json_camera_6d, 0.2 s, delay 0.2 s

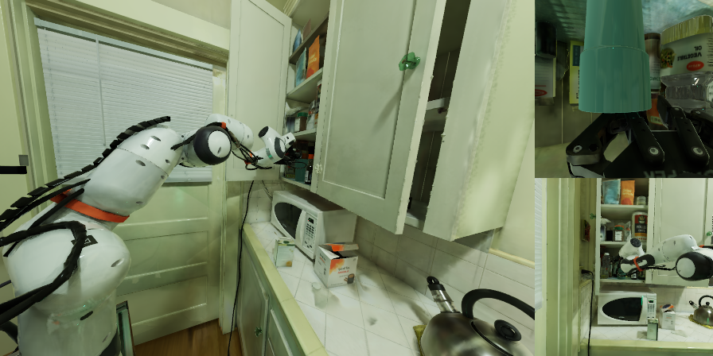R 197 -124 1005, 63 31 71, -71 -14 69, 36. Camera 496, 7 -99 -13
{"arm": {"position": [0.197, -0.124, 1.005], "rotation": [-0.315, 0.940, -0.132, -0.706, -0.139, 0.695], "gripper": 0.036}}

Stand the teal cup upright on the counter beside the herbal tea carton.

{"arm": {"position": [0.196, -0.124, 1.005], "rotation": [-0.314, 0.941, -0.129, -0.707, -0.140, 0.693], "gripper": 0.000}}
